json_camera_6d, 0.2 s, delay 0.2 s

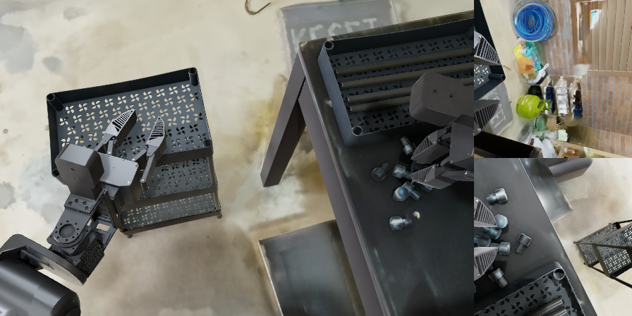R 279 14 672, -23 32 92, 22 -90 37, 24. L -152 -60 746, 29 -77 57, 96 25 -15, 42. Camera 1467, 0 -35 -94
{"right": {"position": [0.279, 0.014, 0.672], "rotation": [-0.947, -0.291, -0.138, 0.223, -0.902, 0.369], "gripper": 0.024}, "left": {"position": [-0.152, -0.060, 0.746], "rotation": [0.026, -0.590, -0.807, 0.956, 0.250, -0.152], "gripper": 0.042}}

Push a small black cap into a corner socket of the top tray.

{"right": {"position": [0.283, 0.091, 0.672], "rotation": [-0.994, 0.033, -0.106, -0.051, -0.984, 0.171], "gripper": 0.026}, "left": {"position": [-0.152, -0.059, 0.746], "rotation": [0.027, -0.590, -0.807, 0.956, 0.251, -0.151], "gripper": 0.042}}
